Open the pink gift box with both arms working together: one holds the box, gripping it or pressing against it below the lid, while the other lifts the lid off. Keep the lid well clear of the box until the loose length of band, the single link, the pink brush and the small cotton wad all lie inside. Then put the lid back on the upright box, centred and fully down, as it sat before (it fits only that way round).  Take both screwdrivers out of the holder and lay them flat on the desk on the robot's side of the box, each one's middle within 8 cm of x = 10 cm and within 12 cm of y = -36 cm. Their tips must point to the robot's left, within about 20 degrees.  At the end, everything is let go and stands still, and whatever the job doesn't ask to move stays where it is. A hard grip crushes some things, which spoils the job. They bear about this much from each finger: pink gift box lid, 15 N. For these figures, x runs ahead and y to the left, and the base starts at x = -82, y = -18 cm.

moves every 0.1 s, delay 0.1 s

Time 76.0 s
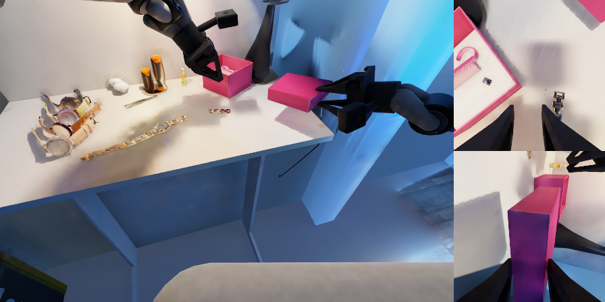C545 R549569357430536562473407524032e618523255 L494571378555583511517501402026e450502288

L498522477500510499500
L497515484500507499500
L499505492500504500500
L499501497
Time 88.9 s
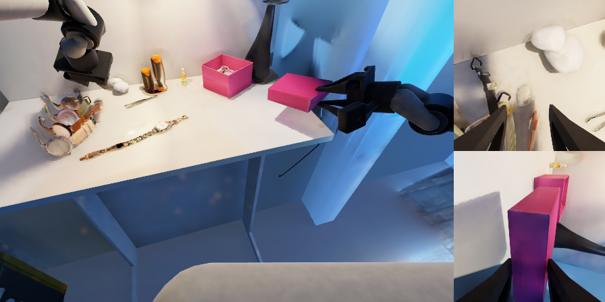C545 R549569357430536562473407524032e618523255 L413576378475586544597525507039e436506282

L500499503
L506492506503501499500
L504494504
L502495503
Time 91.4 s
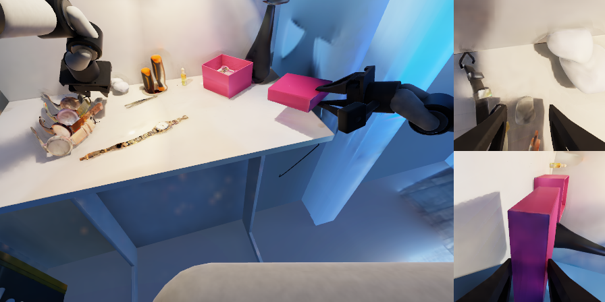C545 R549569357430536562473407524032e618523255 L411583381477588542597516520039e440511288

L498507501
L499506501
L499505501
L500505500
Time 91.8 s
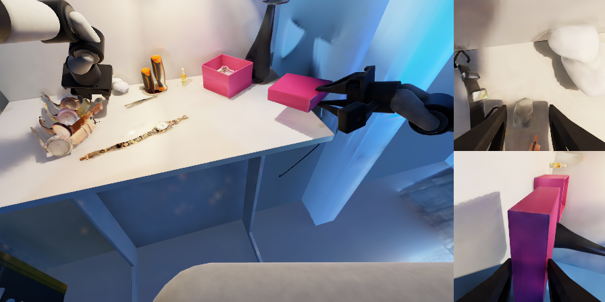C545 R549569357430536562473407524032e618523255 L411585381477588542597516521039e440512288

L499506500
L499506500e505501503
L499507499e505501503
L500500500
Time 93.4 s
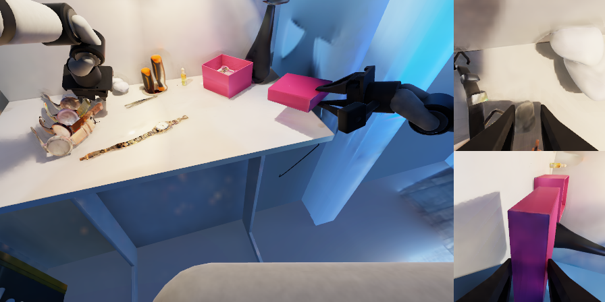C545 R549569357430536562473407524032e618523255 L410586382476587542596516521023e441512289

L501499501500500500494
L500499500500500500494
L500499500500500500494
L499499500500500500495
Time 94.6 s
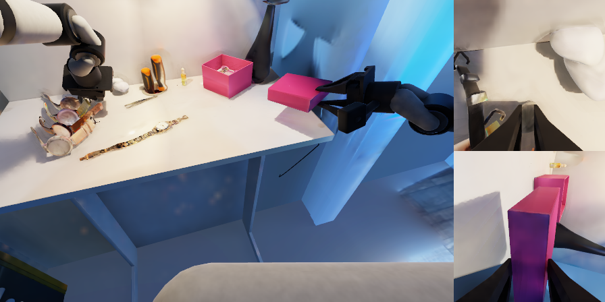C545 R549569357430536562473407524032e618523255 L410586382476587542596516521011e441512289

L500481500
L501474501
L500472502
L500476502
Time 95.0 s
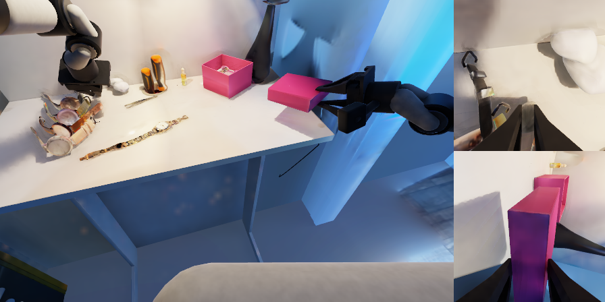C545 R549569357430536562473407524032e618523255 L410581381476588541596516521011e442510288

L500487501
L500493501
L501496501
L501496501
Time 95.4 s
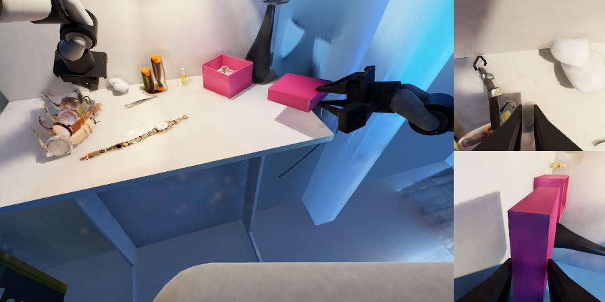C545 R549569357430536562473407524032e618523255 L410577381476588542596516521011e442508288

L501496500
L501496500
L500496500
L500497500
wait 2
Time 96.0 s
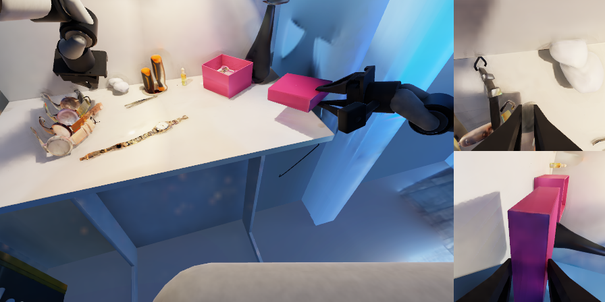C545 R549569357430536562473407524032e618523255 L411577382476588542596516521011e443508287

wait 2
L504490501500503500500
L509481501500506499500
L521468503501511498500
L530462504500515497500
L544475505500516497500
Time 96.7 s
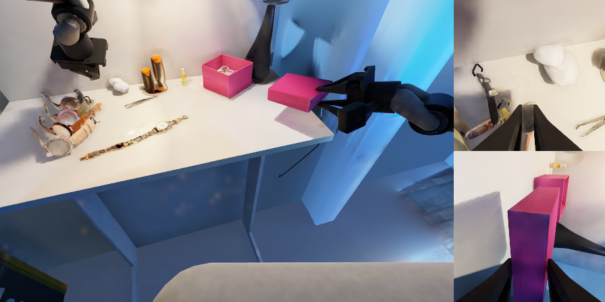C545 R549569357430536562473407524032e618523255 L416568382483588544599514510010e444504286

L555489506501516498500
L563499506500517497500
L560500506500517497500
L557498508500518498500
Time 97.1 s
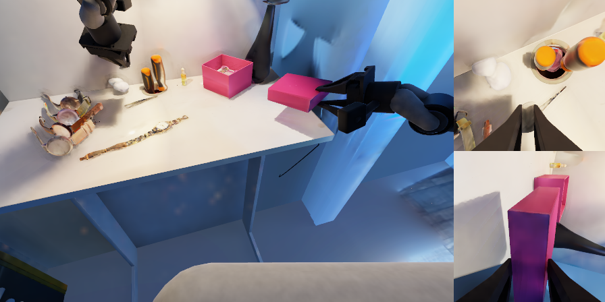C545 R549569357430536562473407524032e618523255 L438564384498589546599509487010e447499284

L559497509501519497500e505500506
L561498510501521496500e505503508
L559503508499522496500
L554509508498522497500
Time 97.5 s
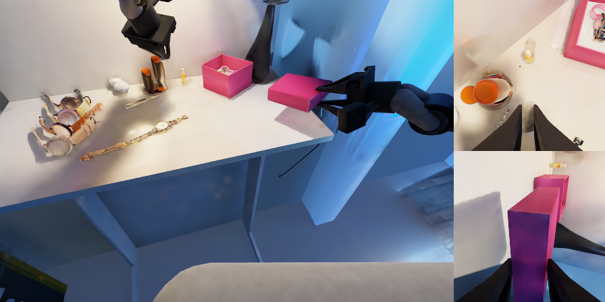C545 R549569357430536562473407524032e618523255 L462560388515588546591505459010e451498286

L559505510499523496500
L554501519501517496500
L548502526501511497500
L540510524500506499500
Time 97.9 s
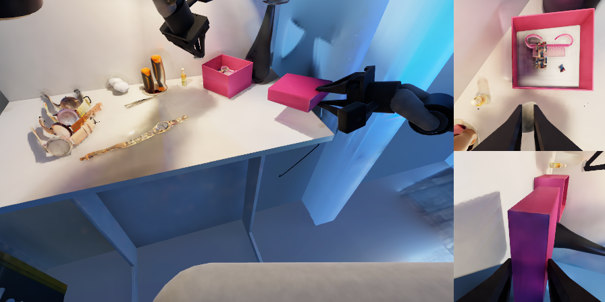C545 R549569357430536562473407524032e618523255 L483561394530587539577501437010e460501292

L537516519499503500500e536520520
L530524505497502501500e520516514
L523531492495500502500
L511529492496499502500
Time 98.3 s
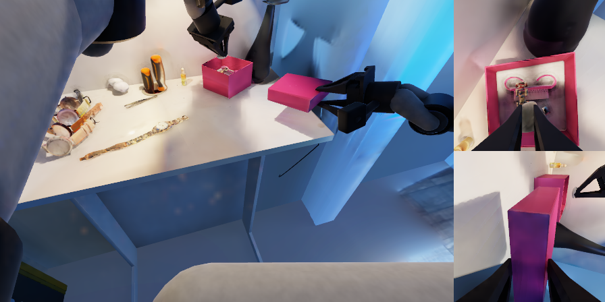C545 R549569357430536562473407524032e618523255 L497565400532587537575501433010e472507298

L505522496
L502514499499500500524
L501508499499501500524
L500503500500501500514
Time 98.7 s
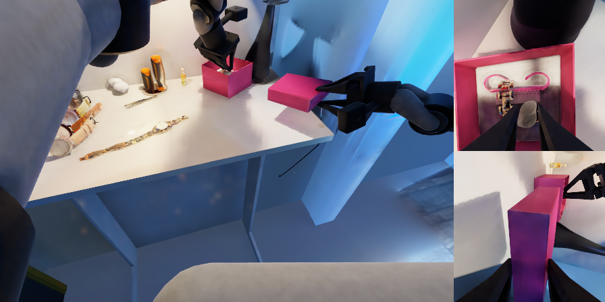C545 R549569357430536562473407524032e618523255 L499572398531589535575500434026e472510300

L500502501
L499502501
L500502500
L499502500
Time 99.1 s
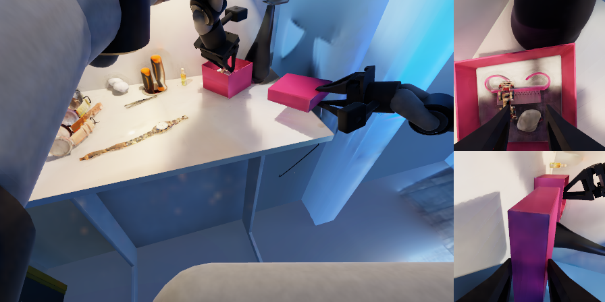C545 R549569357430536562473407524032e618523255 L499572399531589535575500434033e472510300

hold
hold
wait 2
R495497505500500501500 L498492498
R490495510500500503500 L496484497
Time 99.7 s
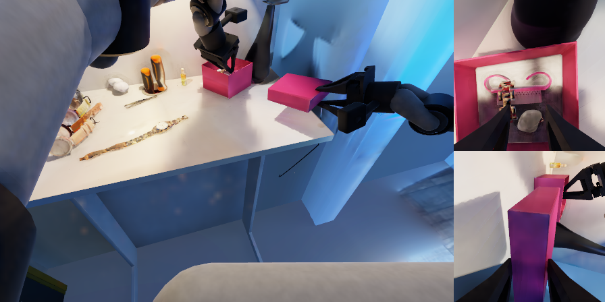C545 R548569357430536562473407524032e618524256 L498573399531589535575500433033e471509299

R477491520501500507500 L487473498501499499500
R471487531501501510500 L479463500
R464485535501500512500 L466472495510495495505
R461484535502499513500 L458485489518491490505
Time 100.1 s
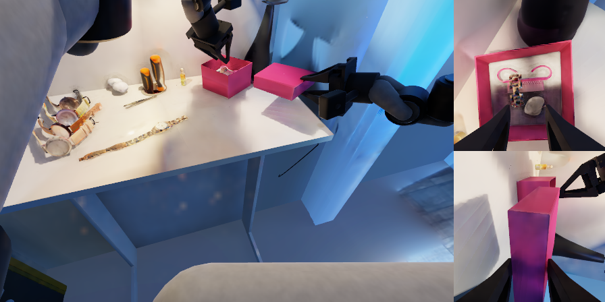C545 R539565366427529562481404523032e617535263 L494564398533587538574501433034e466506296

R461484536502500513500 L447491484520488487507
R461484535502500513500 L439491485519487488505
R461483535503500512500 L446490486520488488506e442505458
R461481536503500512500 L452493484520489488500e451510460
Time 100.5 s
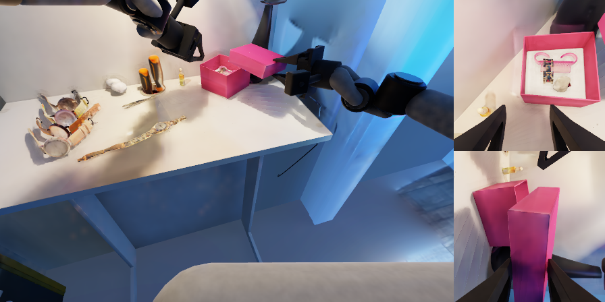C545 R524561380423514562499402521032e609552277 L476560392539565565583505445041e438503281

R466490529502499508500 L452498484519490488506
R471501522502499504500 L451497485519490488505
R479506514 L454503492518490489500
R485507510 L459509498517491490500
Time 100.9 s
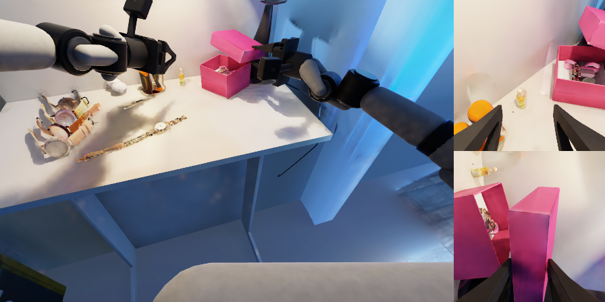C545 R513560392423505563509402519032e597562288 L458558387538535585591503458048e424507268

R490502503 L472513501512494492500
R496498501 L481514501508495495500
R499496500 L490505502504497498500
R499496500 L495501502
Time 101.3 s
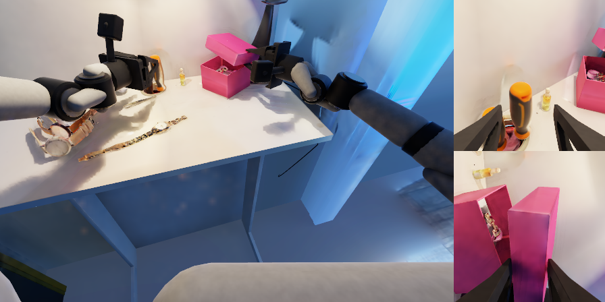C545 R511562394423505563509402519032e594563290 L449562386534517593594499466048e420514267

R499496500 L499498502
R499496500 L499498501
R499497500 L499498501
L500497502
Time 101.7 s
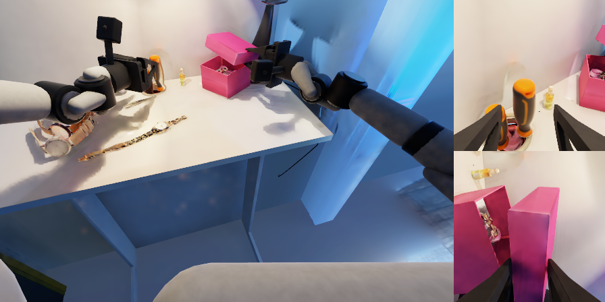C545 R510561394422505563509402519032e594563290 L448563386533517593594499467048e420514268

L499498501
hold
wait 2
R498501499499500499500
R496503498
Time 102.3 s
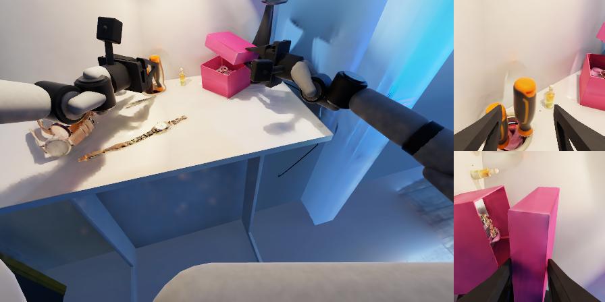C545 R510561394422505563509402518032e594563290 L448563387533517593594499467048e420514268

R496503498499500498500
R498505500
R500506501
R499505500
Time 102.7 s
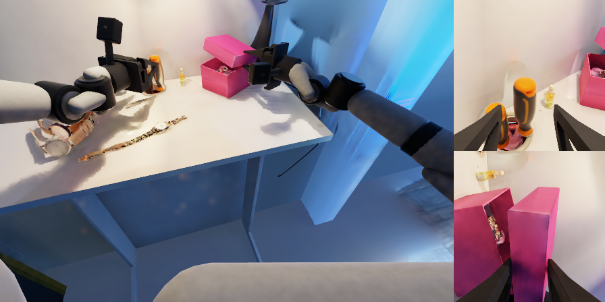C545 R509563393422506563507402519032e594563290 L448563387533517593594499467048e420514268

R498507499
R498508498
R497507497
R497507496
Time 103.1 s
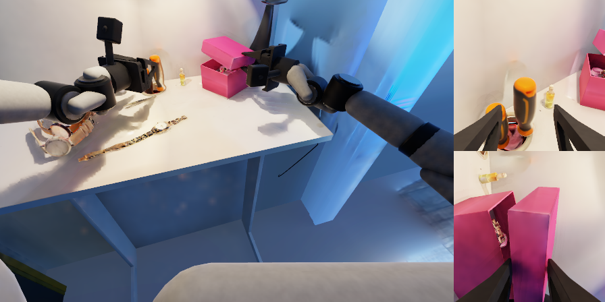C545 R508564393422506562506402518032e593564290 L448563387533517593594499467048e420514268

R496506499
R495504501
R495502502500500497500
R496502501500500493500
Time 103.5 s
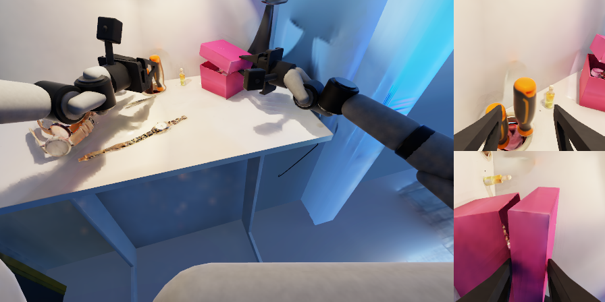C545 R507566392422507562506402519032e593565290 L448563387533517593594499467048e420514268

R498503501500501490500
R498500501501501489500
R499501501501501488500
R499500500501500487500
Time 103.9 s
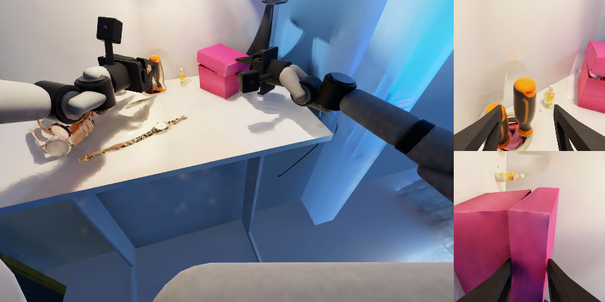C545 R505568393424516563493402518032e593562292 L448563387533517593594499467048e420514268

R500501500500500490500
R500503500500501493500
R501506500500501496500
R501508500
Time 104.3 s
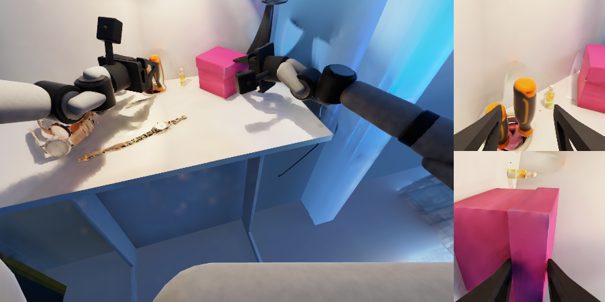C545 R504568393426524563482403517032e593558292 L448563387533517593594499467048e420514268

R502507501
R501508500
R502508500
R502509500
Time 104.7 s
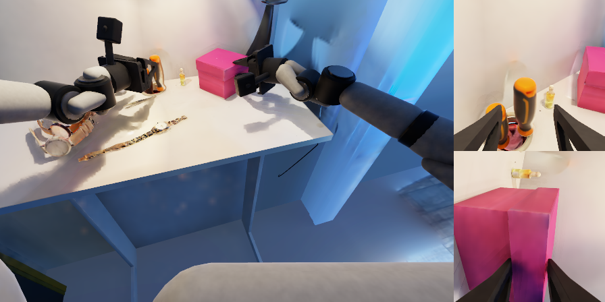C545 R504570393427525563480403516032e593559292 L448563387533517593594499467048e420514268

R501510500
R500510500
R500508499
R500506499
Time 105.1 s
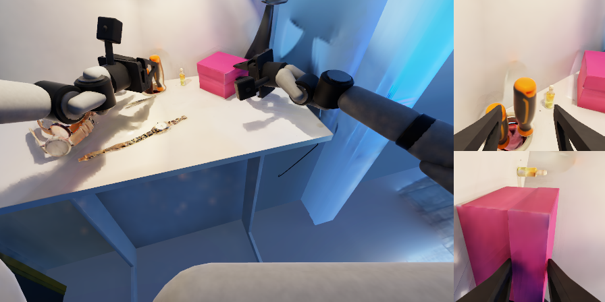C545 R504572393427525563480403516032e592559292 L448563387533517593594499467048e420514268

R501503500
R501502500
R500502499
R501502499
R501502500
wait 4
R500500500500500500514 L502501508
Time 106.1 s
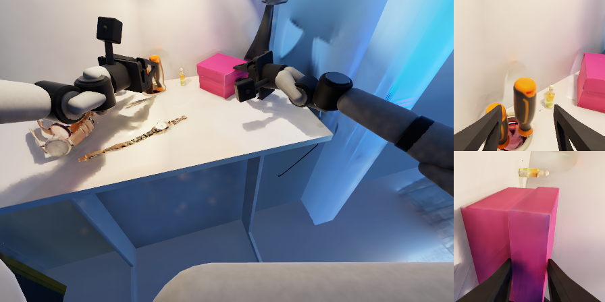C545 R504573393427525563481403516032e592560292 L448563387533517593594499467048e420515268

R500500500500500500514 L503504515501501500500
R500500500500500500510 L508506520
R500498500 L510512520
R506495495 L511509517
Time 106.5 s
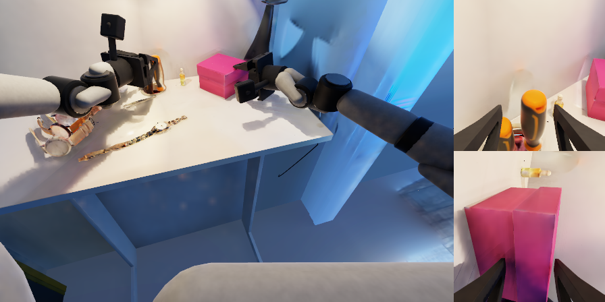C545 R504574393427525563481403517044e593560292 L448563393532516593595501468048e421517273

R511493490 L510506515
R520492484 L507505507499501499491
R523491480 L504504501499501499491
R530491481499500500500 L503502499499501500482
